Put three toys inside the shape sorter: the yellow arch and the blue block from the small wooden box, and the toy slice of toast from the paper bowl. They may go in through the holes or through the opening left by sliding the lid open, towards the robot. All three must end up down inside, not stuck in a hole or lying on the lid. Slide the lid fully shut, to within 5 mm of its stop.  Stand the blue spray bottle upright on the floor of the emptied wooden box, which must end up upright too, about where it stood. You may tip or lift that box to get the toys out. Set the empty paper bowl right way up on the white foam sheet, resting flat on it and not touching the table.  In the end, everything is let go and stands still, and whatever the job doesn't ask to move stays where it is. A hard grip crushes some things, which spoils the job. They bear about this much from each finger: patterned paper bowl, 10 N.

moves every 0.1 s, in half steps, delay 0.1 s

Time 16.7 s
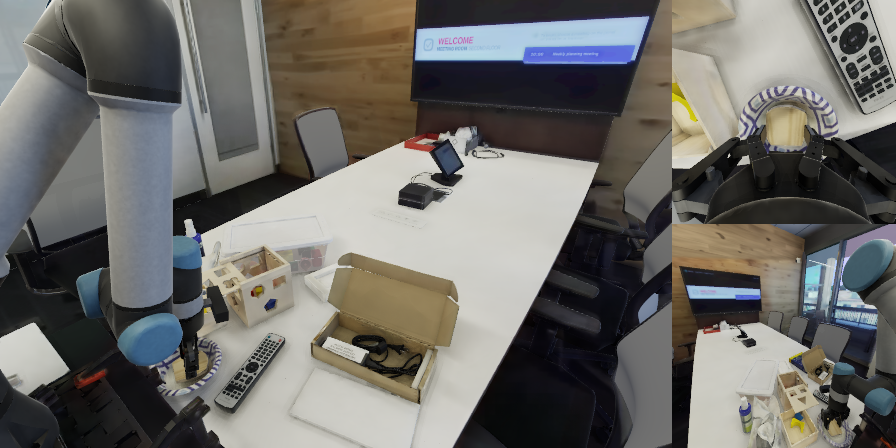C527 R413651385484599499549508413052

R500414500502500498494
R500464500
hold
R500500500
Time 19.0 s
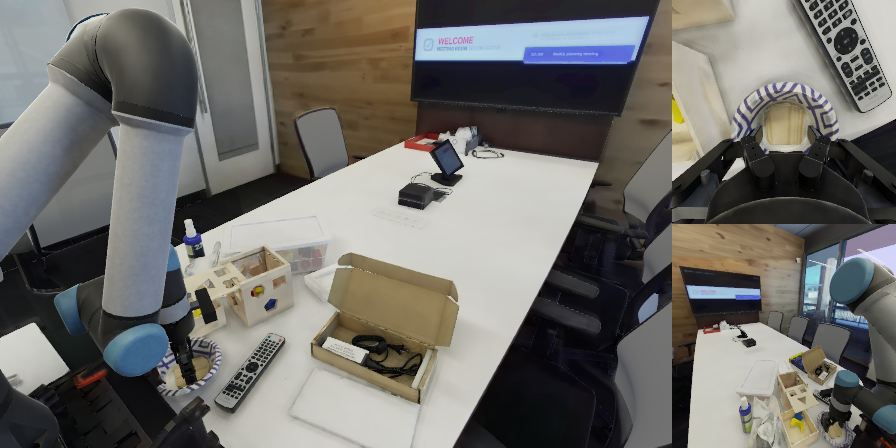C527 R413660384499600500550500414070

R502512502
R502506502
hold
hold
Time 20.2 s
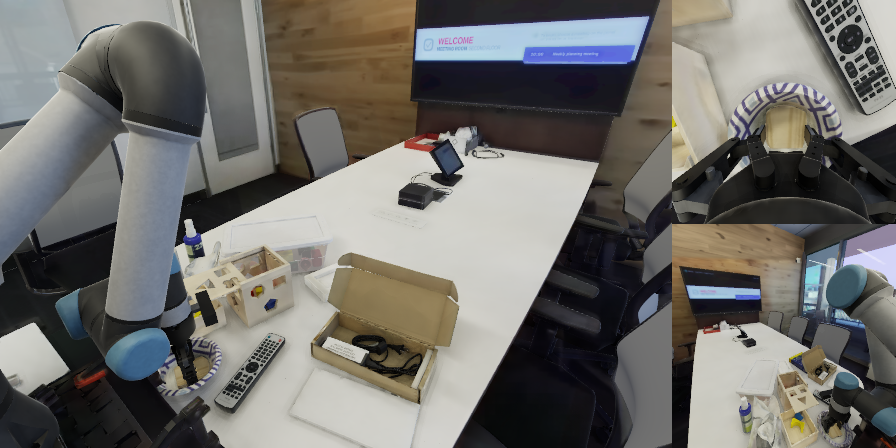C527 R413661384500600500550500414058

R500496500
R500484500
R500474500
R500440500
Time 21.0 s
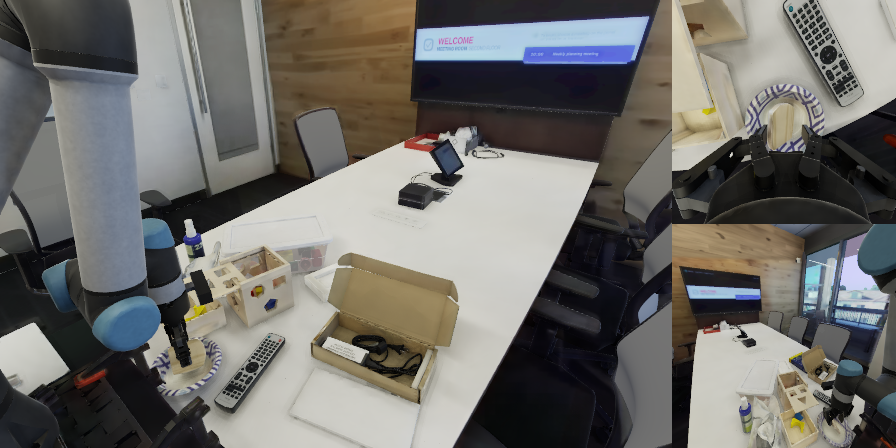C527 R413642384500600500550500414050

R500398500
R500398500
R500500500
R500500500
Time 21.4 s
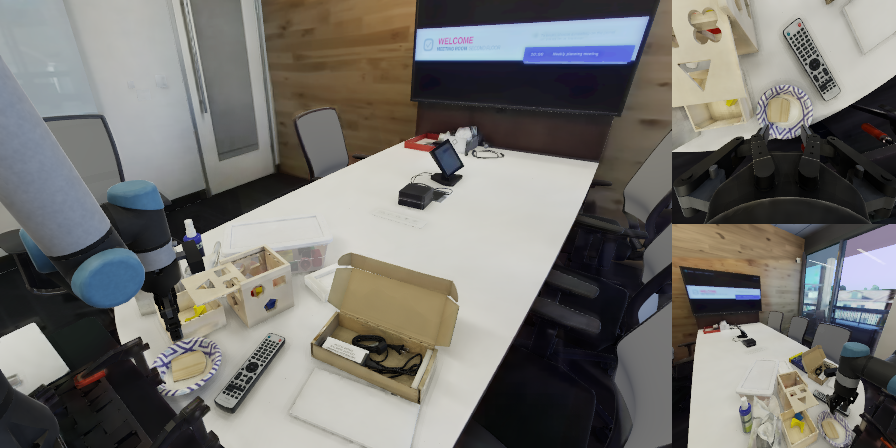C527 R413630384500600500550500414050

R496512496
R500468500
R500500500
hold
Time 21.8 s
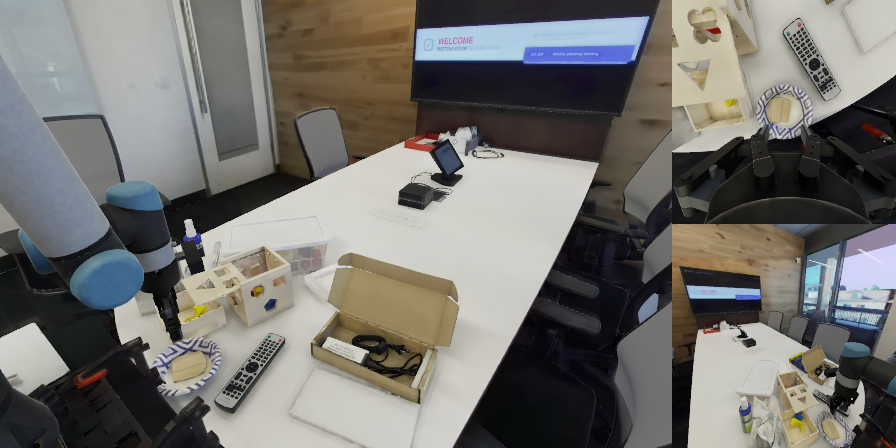C527 R413629384500600500550500414050

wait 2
R500512502500502500520
R498524504500502500520
R498532504500502500520
R498532504500502500508
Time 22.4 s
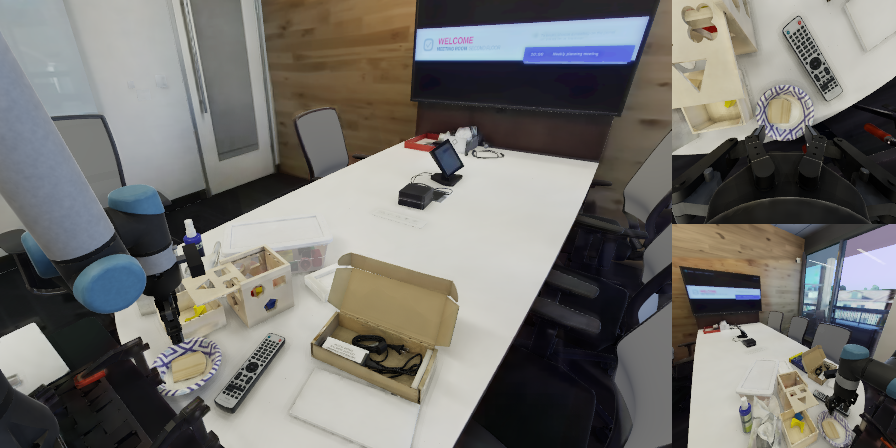C527 R413632384500600500550500413070

R498532504500504500500
R498528504
R498526506
R498528506500502500500
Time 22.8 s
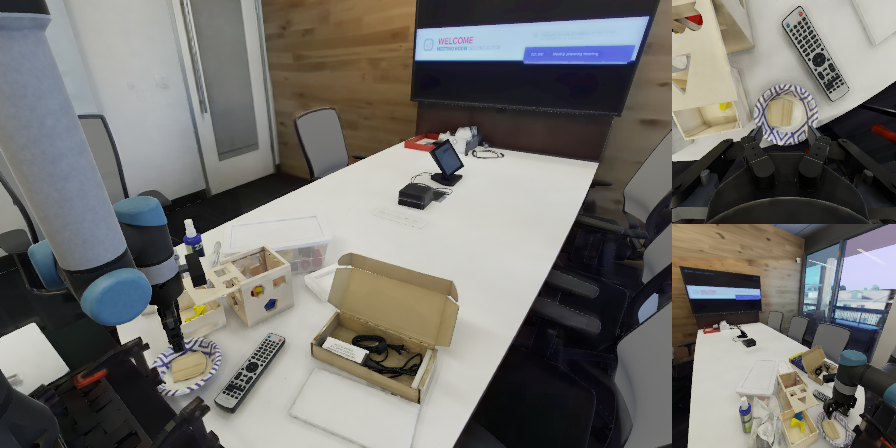C527 R412637384500600500548500412070

R498532506
R498530506500504500500
R500526506
R500524504
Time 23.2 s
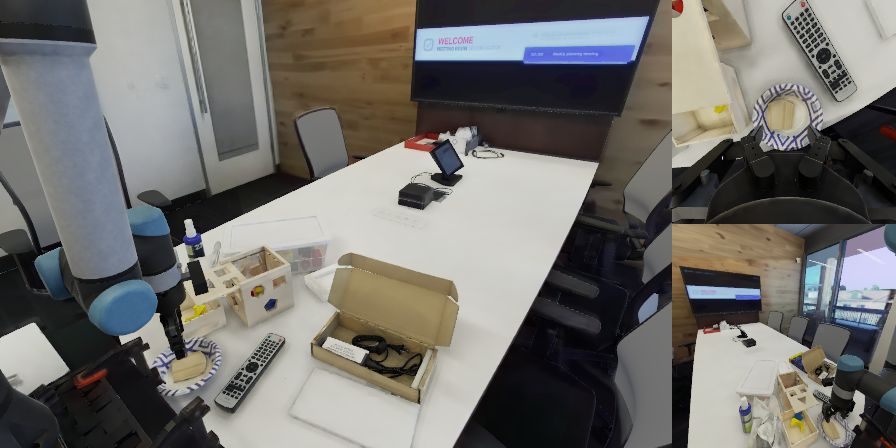C527 R412643385500600500546500411070

R500520504500502500500
R498518504
R500516504
R500516504500502500500
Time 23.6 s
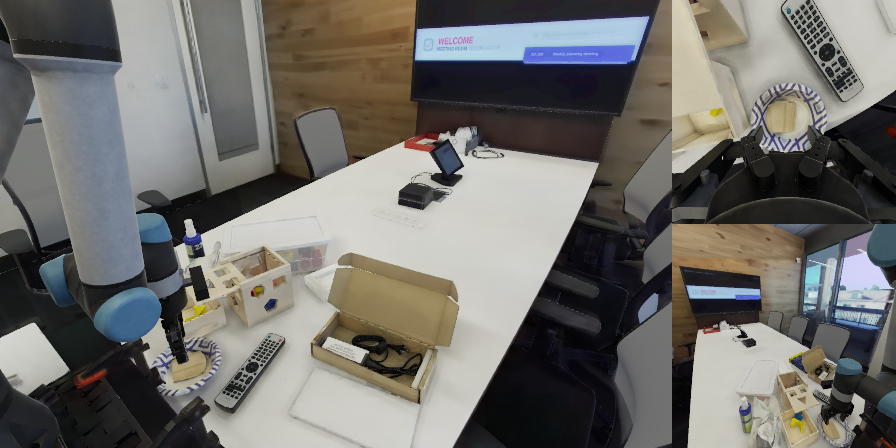C527 R412646385500600500545500411070

R500516504
R500514504
R500514504
R500512504
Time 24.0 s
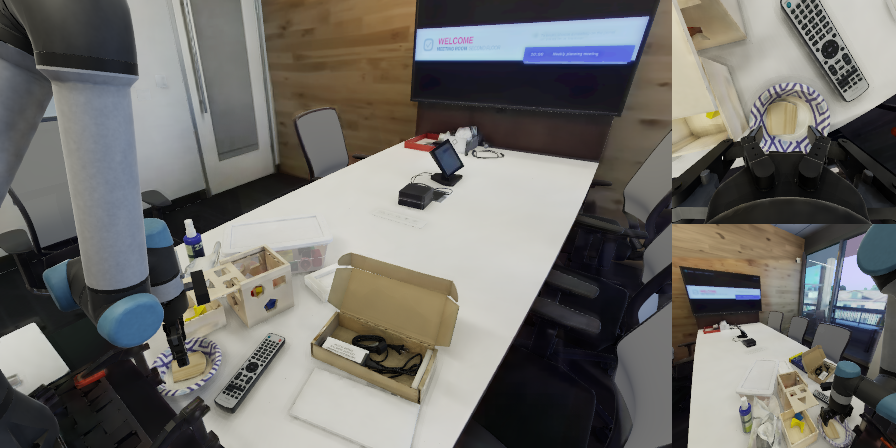C527 R412648386500600499545500411070

R500510504
R500508502500502500500
R500508502
R500508502
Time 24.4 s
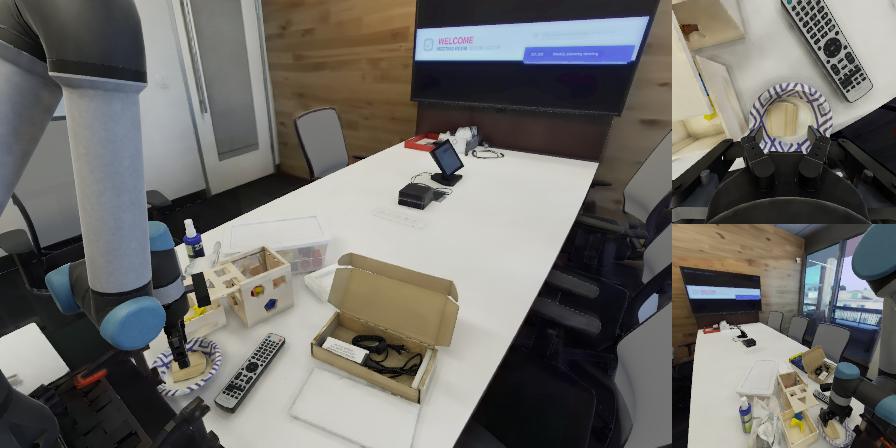C527 R411650386500600499544500410070

R500508504
R500508504
R500508504
R500506502
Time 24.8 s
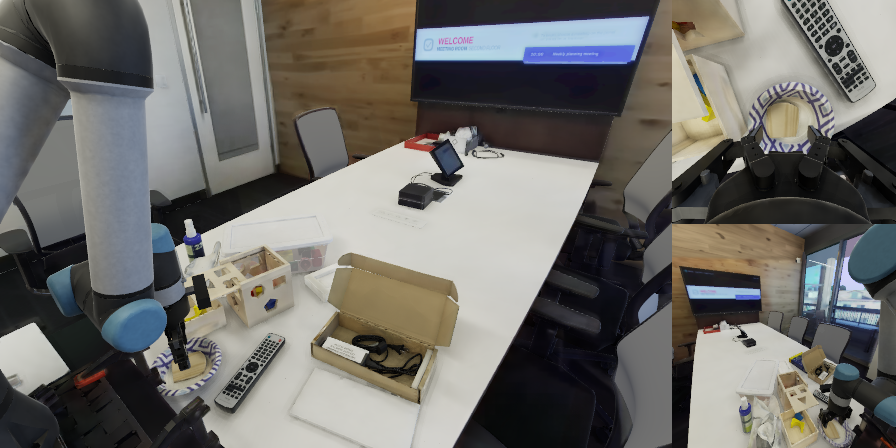C527 R411651386500600499544500410070

R500506502
R500506502
R500508502500502500500
R500506502
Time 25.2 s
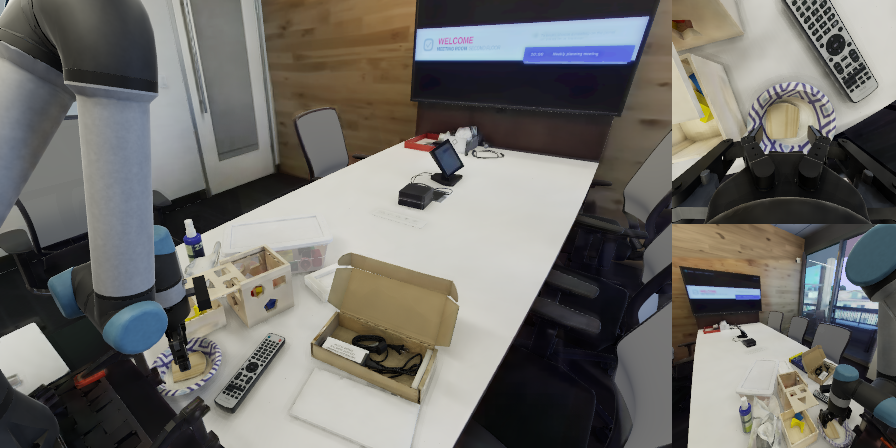C527 R411652386500600499544500410070

R500506502
R500506504
R500506504
R500504502
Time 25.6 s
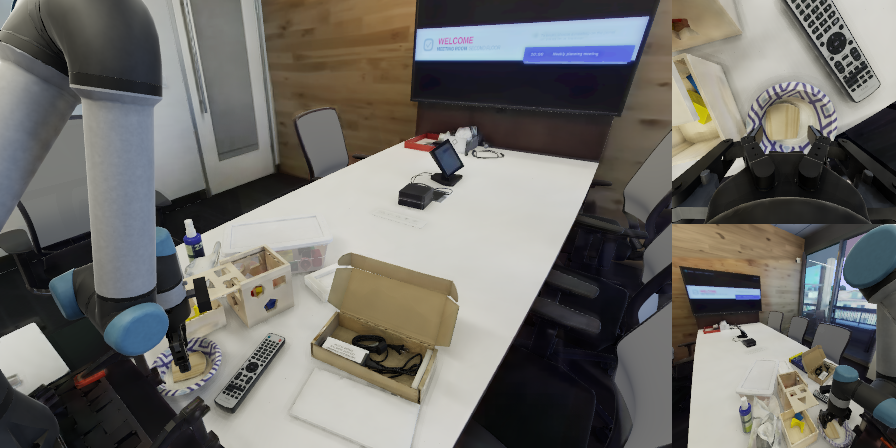C527 R411653386500600499543500410070

hold
hold
hold
R498504500
R498506500
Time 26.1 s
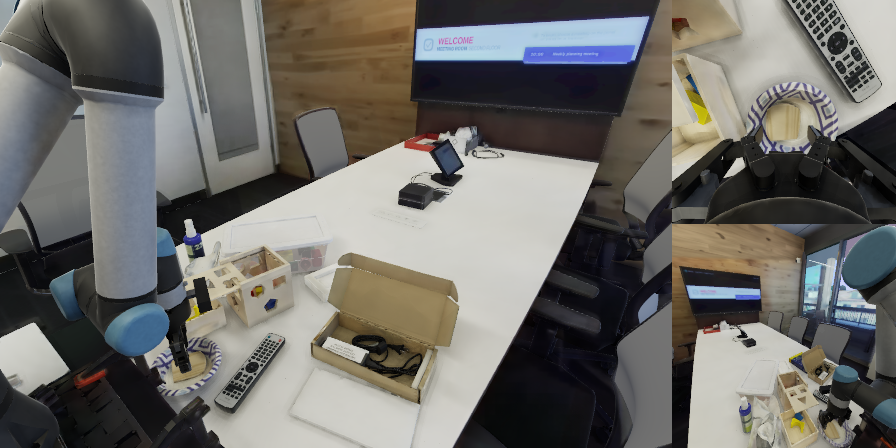C527 R411653386500600499543500410070

R500506502
R500506502
R500504502
R500506500
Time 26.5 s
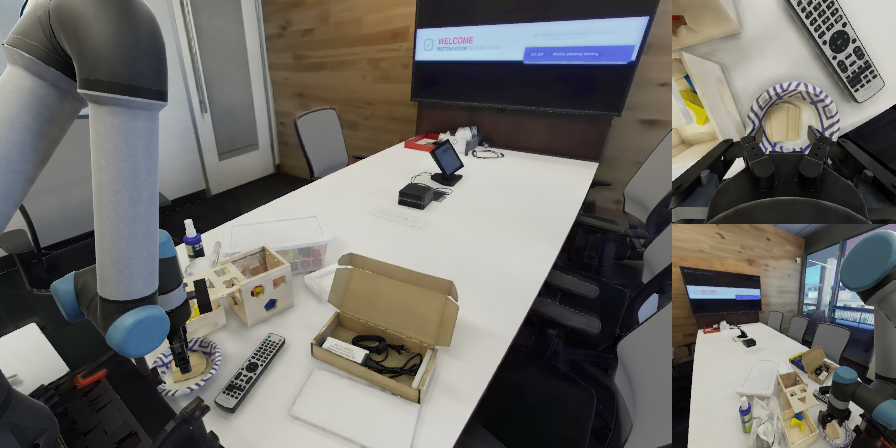C527 R411654386500600499543500410070

R500506500
R500506500
R500506502
R502506502
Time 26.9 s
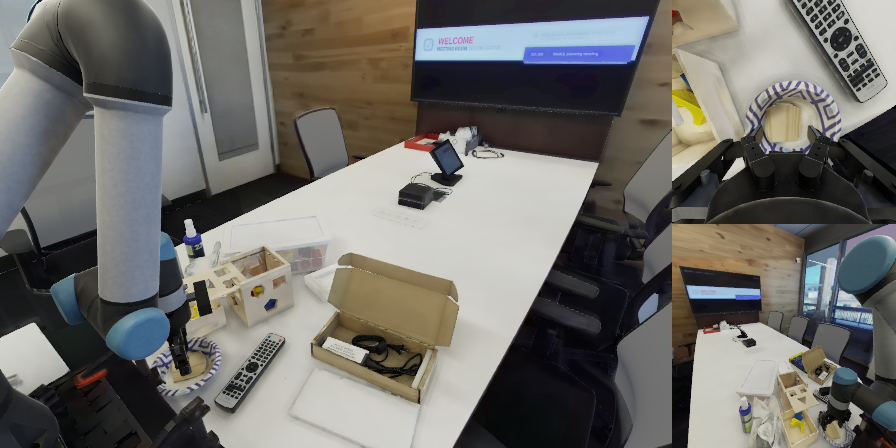C527 R411655386500600499543500410070

R502506502
R500504500
R500504500
R500506500
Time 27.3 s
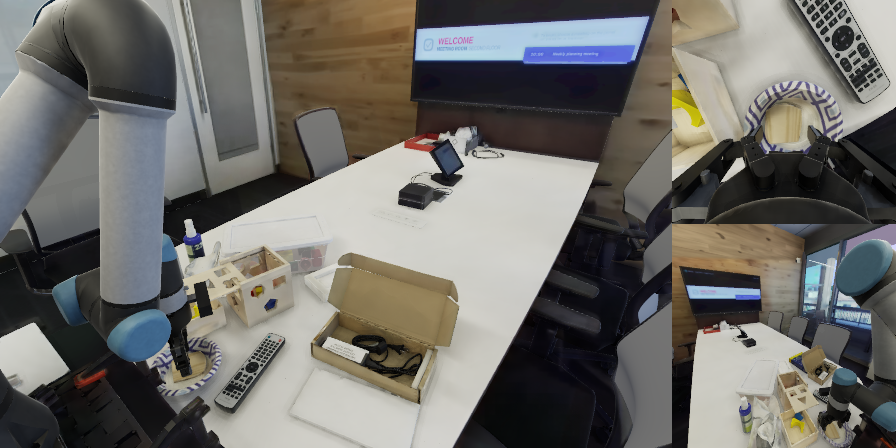C527 R411656386500600499543500410070

R500506500
R500506500
R502506500
R502506500
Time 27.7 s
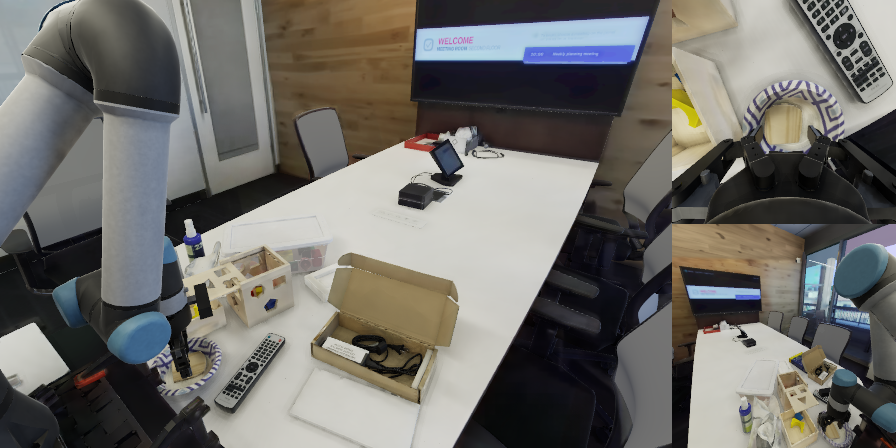C527 R411657386500600499543500410070

R502504502
R502504502
R502504502
R500506500
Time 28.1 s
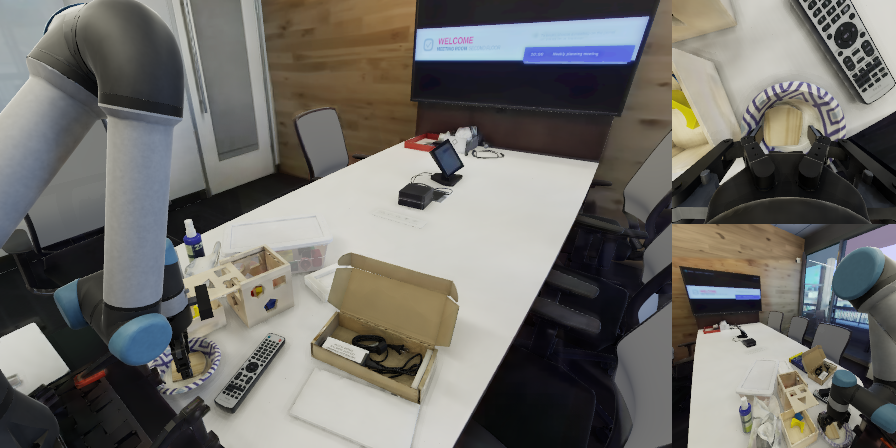C527 R411658386500600499543500410070

R500506500
hold
R502502500
R502502500
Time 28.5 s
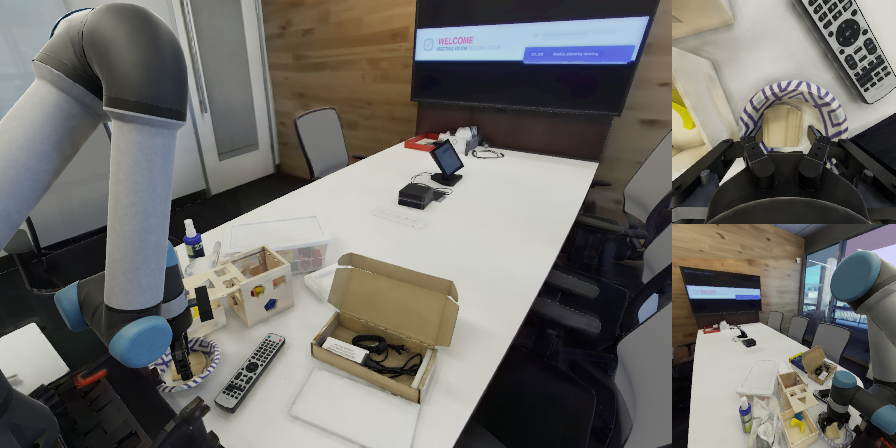C527 R411659386500600499543500410070

R502504498
R502504498
R502504498
R502504498
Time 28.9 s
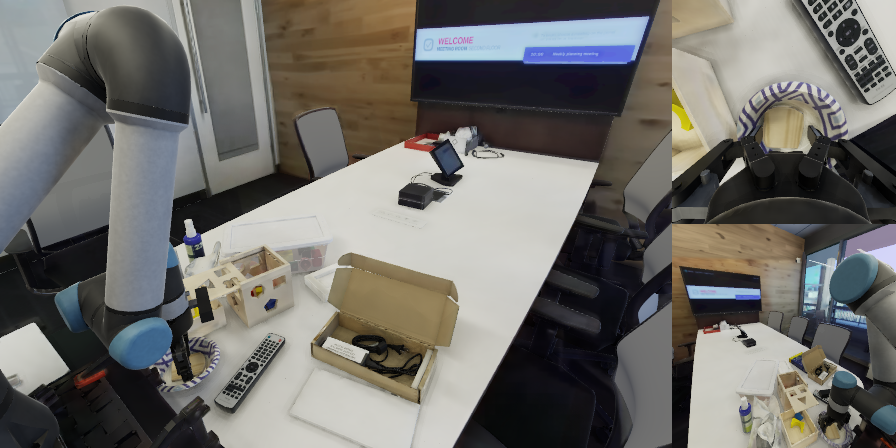C527 R411659386500600499543500410070

R502504496
R502504496
R502504496
R502504496
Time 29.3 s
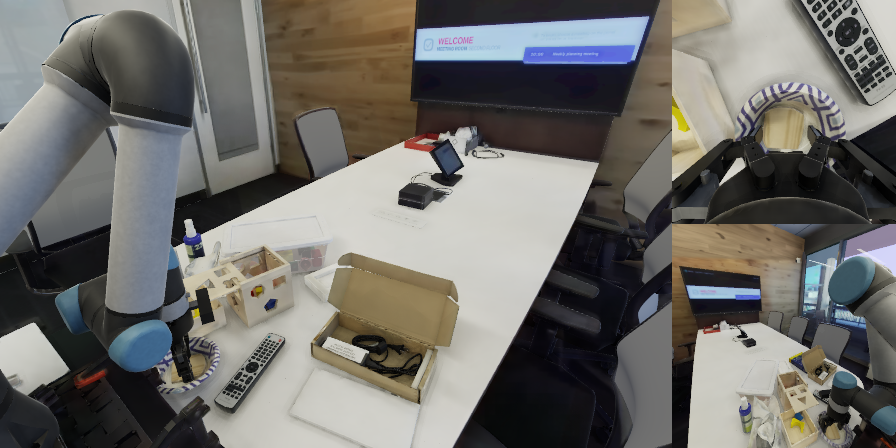C527 R412660386500600500543500410070

R502504494
R502504494
R502504494
R500502496
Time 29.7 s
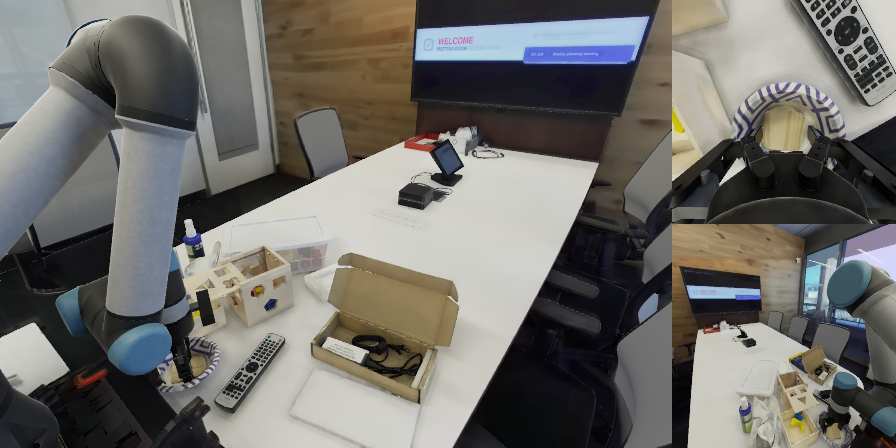C527 R412661385500600500543500410070

R500502494
R500502492
R502502492
R500500492
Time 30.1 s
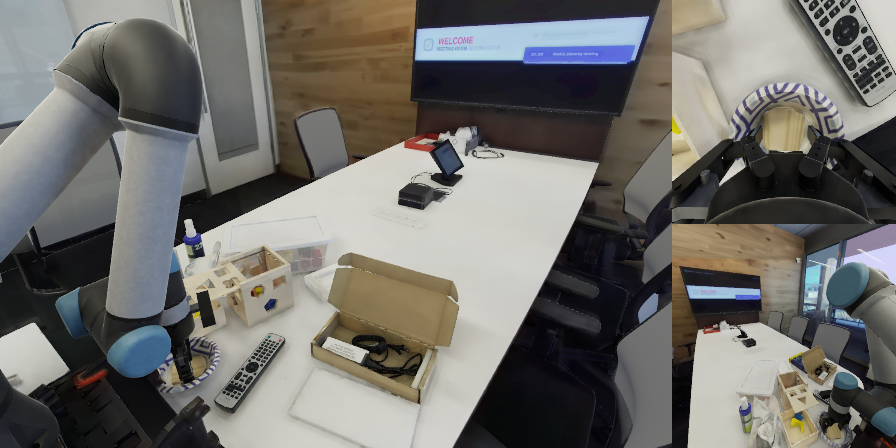C527 R413661385500600500543500410070

R500500492
R500500492
R500502494
R500500494
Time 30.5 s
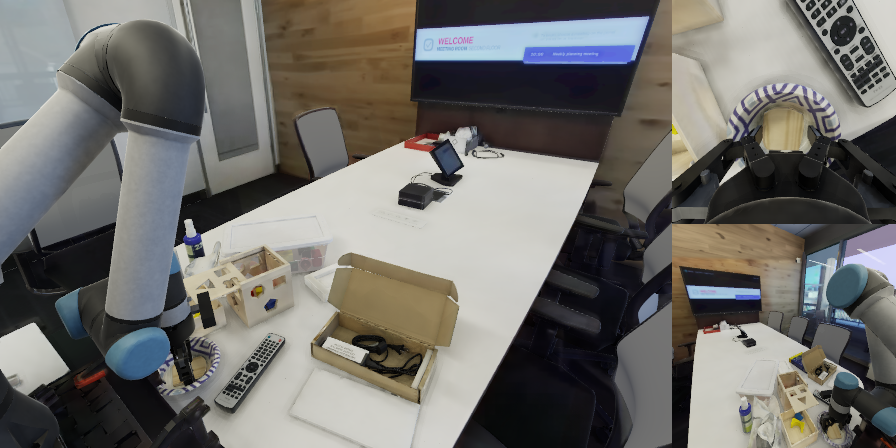C527 R413661384500600500543500410070

R498500496
R498500496
hold
hold
hold
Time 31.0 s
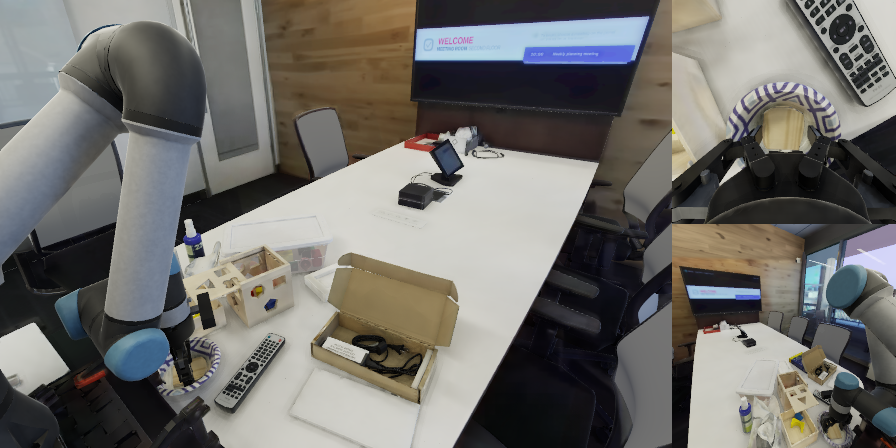C527 R413661384500600500543500410070

hold
R500500498500500500470
R500500500500500500470
R500500500500500500471
R500500500500500500482
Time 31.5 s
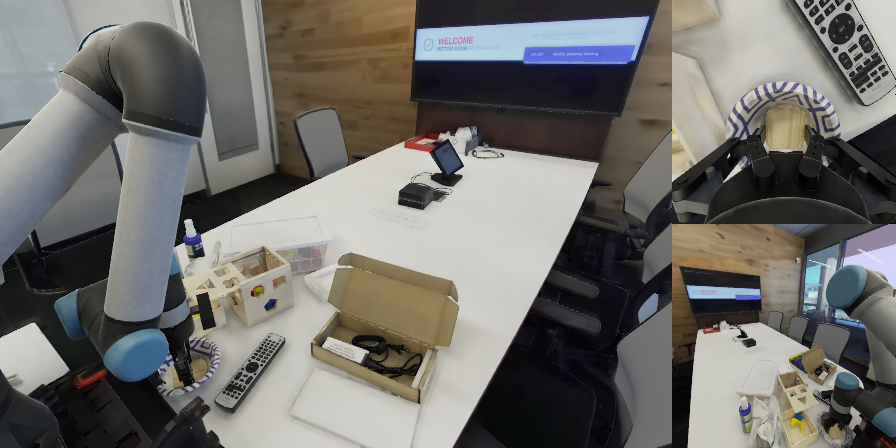C527 R413661383500600500543500410058

R500500500500500500482
R500500500500500500482
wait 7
R500498500
hold
R500496500
R500494500
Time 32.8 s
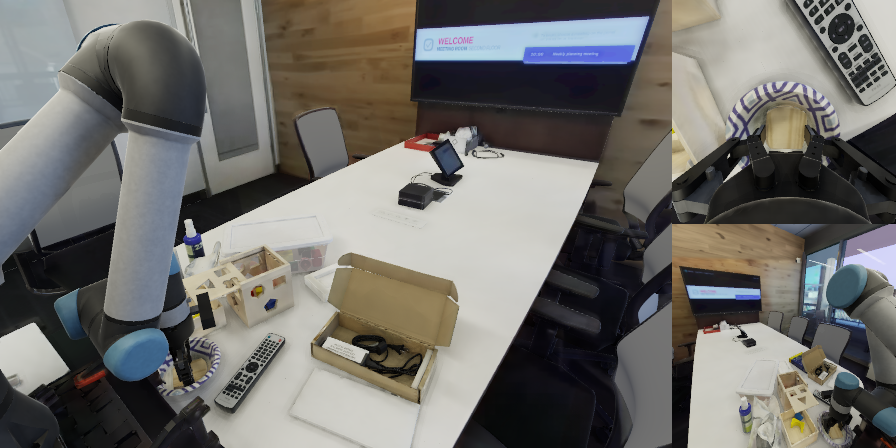C527 R413661383500600499543500410058

R500492500
R500494502
hold
hold
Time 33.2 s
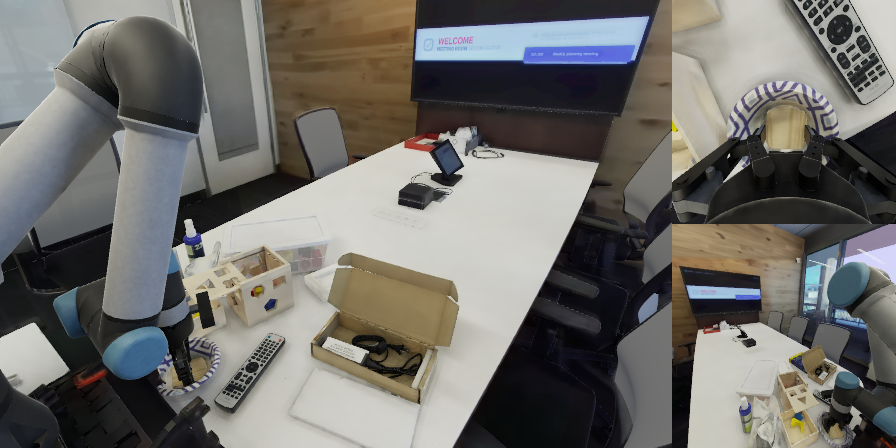C527 R412660383499600499543500410058

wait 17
R502488500
R502478500
R500456500
R500444498
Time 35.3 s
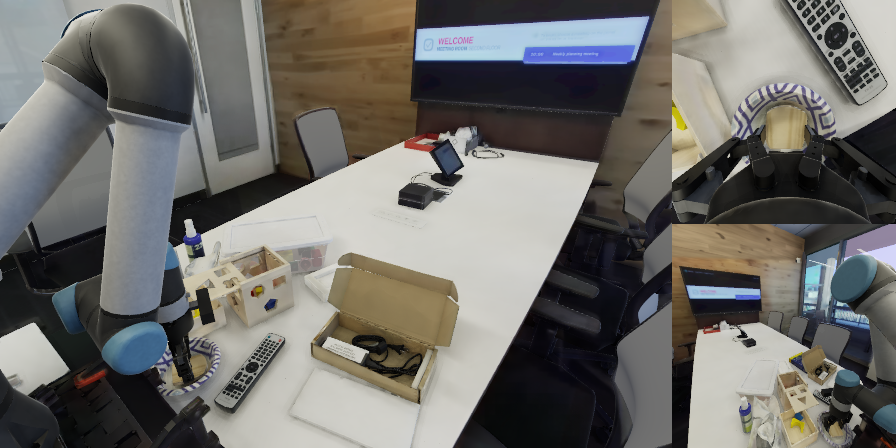C527 R413656384500600500543500410058

R500426498
R500420498
R500412498
R500412498
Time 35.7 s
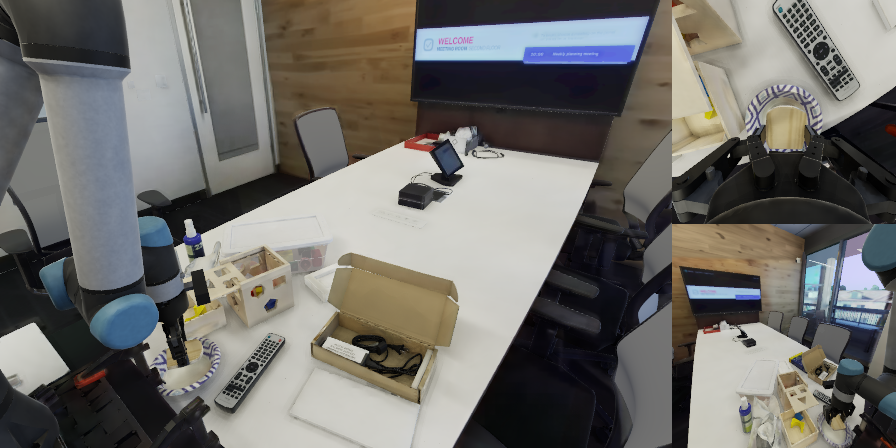C527 R413642384500600500543500410058

R500412500
R500414500
R500420500
R500428500
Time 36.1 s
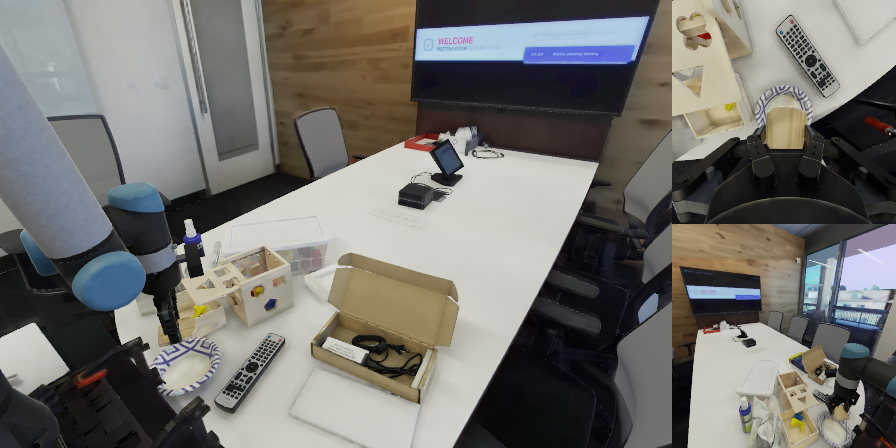C527 R413626383499600499543500410058

R502458500
R502482500
hold
hold
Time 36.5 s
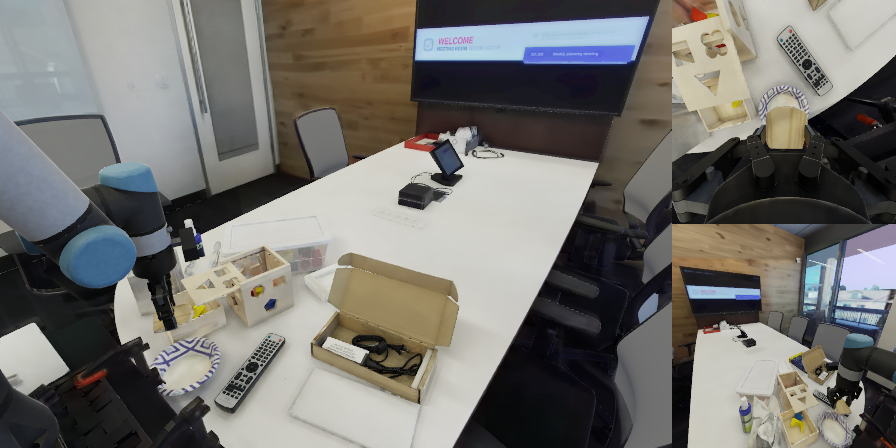C527 R413620383500600500543500410058

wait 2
R508500510
R524498536500496500490
R548496572500492500490
R568496606500488500490
R580498632500486500490
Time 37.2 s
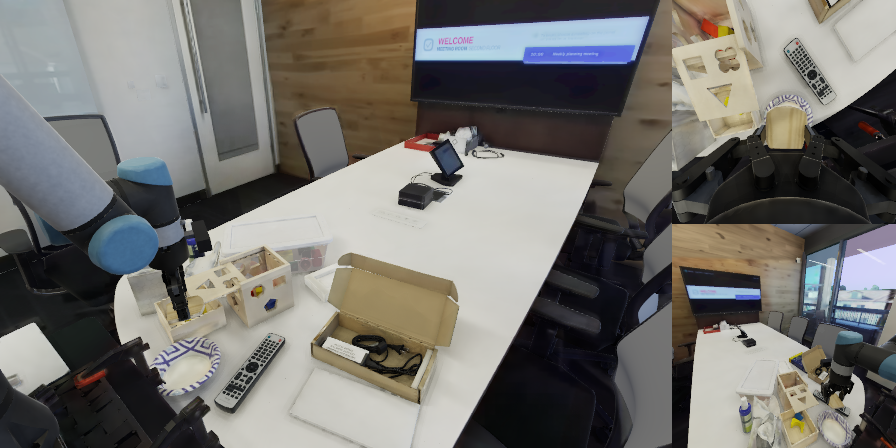C527 R420620395500600500547500412058

R582502650500484500490
R580508660500484500490
R574514660500484500490
R562518648500484500490
